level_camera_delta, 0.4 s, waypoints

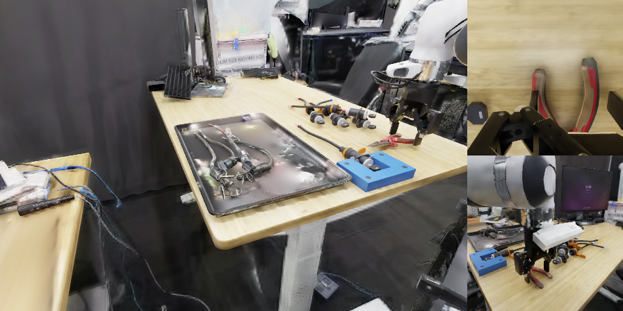R 480 328 679, -1 100 1, 35 2 -94, 75. Camera 346, -1 48 88, 100 3 0

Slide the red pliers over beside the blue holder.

R504501489499501499501
